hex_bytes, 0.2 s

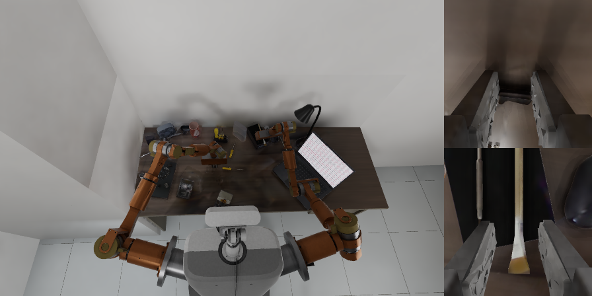R 259 1321 788, -8 93 37, 98 -1 21, 22. L -61 1434 637, 0 100 1, 100 0 4, 16. Camera 1446, -1 88 47, 100 1 0

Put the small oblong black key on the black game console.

800800800800800800BCB7FE8007C0800800800D19
